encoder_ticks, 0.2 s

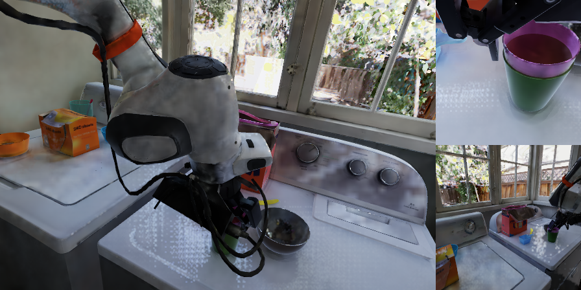R joints -11 9 -2 -138 34 167 -51, 562 -138 85, 38 4 -92, 11 -99 0, 85. Camera 231 -368 424, 70 59 -39, 67 -73 10
1927,2148,2028,481,2438,3943,1464,85

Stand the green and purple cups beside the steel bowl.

1924,2015,1999,413,2332,3873,1539,85
